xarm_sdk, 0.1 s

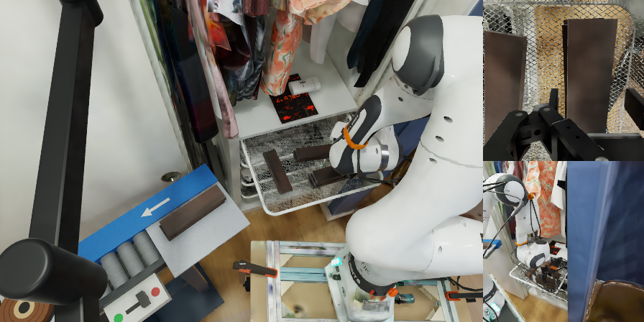R -28 -364 -65, 1 0 -100, -31 95 -1, 68. Camera 322 146 968, 1 -45 -89, -100 -2 0
arm.set_servo_cartesian([-28.2, -363.6, -65.3, -179.7, 0.3, -161.9])
arm.set_gripper_position(651)

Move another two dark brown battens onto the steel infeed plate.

arm.set_servo_cartesian([-27.7, -365.5, -98.1, -180.0, 0.2, -161.7])
arm.set_gripper_position(649)
